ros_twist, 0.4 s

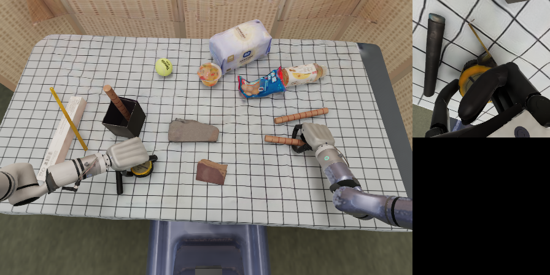R 410 -295 13, 8 50 -86, 99 -15 0, 22, tips -7 93 116, -20 114 142, -22 77 84, -37 81 73, -51 82 59. L 313 227 25, -22 -14 -97, 55 -83 0, 72, tips -1 76 137, 14 141 149, 16 79 82, 31 83 70, 47 86 60. Camera 142 7 739, 36 1 -93, 1 -100 -1

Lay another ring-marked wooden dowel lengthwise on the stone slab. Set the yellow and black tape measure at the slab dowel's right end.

right_twist: {linear: {x: 0.000, y: -0.001, z: 0.084}, angular: {x: 0.00, y: 0.00, z: 0.00}}
right_gripper: {position: 0.000}
right_thumb: {thumb_x: 0.000, thumb_y: 0.000, thumb_z: 0.000}
right_index: {index_x: 0.000, index_y: 0.000, index_z: 0.000}
right_middle: {middle_x: 0.000, middle_y: 0.000, middle_z: 0.000}
right_ring: {ring_x: 0.000, ring_y: 0.000, ring_z: 0.000}
right_little: {little_x: 0.000, little_y: 0.000, little_z: 0.000}
left_twist: {linear: {x: -0.001, y: -0.001, z: 0.066}, angular: {x: 0.00, y: 0.00, z: 0.00}}
left_gripper: {position: 0.027}
left_thumb: {thumb_x: 0.000, thumb_y: 0.000, thumb_z: 0.000}
left_index: {index_x: 0.000, index_y: 0.000, index_z: 0.000}
left_middle: {middle_x: 0.000, middle_y: 0.000, middle_z: 0.000}
left_ring: {ring_x: 0.000, ring_y: 0.000, ring_z: 0.000}
left_little: {little_x: 0.000, little_y: 0.000, little_z: 0.000}
